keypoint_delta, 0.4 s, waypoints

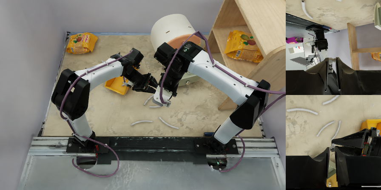R 76 674 364, -34 92 -21, -89 -23 40, 12. L 61 719 389, 69 68 -24, 43 -12 90, 18. Camera 879, -1 89 46, 100 1 0

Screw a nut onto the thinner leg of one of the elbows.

R498510504488496506509501496 L500501500493501482508497515
